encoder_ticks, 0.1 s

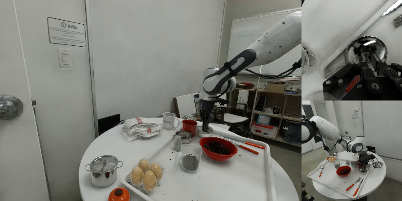R joints -18 63 -2 -71 2 133 -71, 695 -242 64, -1 0 -100, -78 63 1, 15. Camera 422 612 424, 62 -74 -24, -76 -64 3
1847,2766,2022,1242,2076,3566,1243,15

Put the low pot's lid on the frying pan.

1851,2785,2022,1263,2080,3570,1253,0
